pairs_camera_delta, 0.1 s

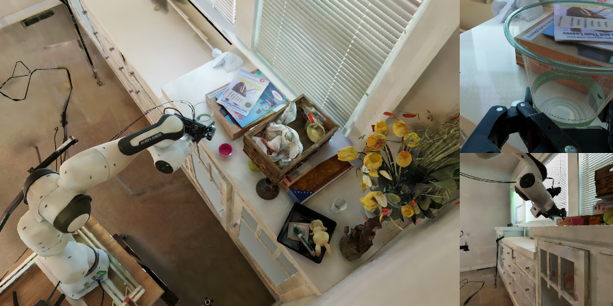R -104 -140 1413, 38 -56 73, 91 38 -19, 66. Camera 1245, 0 -45 -89

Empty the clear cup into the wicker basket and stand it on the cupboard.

position x=+3 y=+4 z=+13 rotation rx=+0.3 ry=+0.3 rz=+0.0 grip=+1
